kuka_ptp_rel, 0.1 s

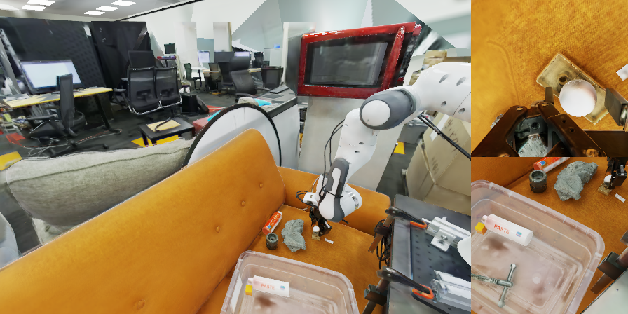R joints -22 79 0 -107 1 186 -75, 423 -174 27, 0 0 -100, -77 63 0, 57. Camera 329 588 846, 54 -68 -49, -79 -61 -3

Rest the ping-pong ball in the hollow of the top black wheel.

PTP_REL {A1 -0.09, A2 0.04, A3 0.05, A4 0.03, A5 -0.04, A6 0.05, A7 -0.04}
GRIP(43.8)
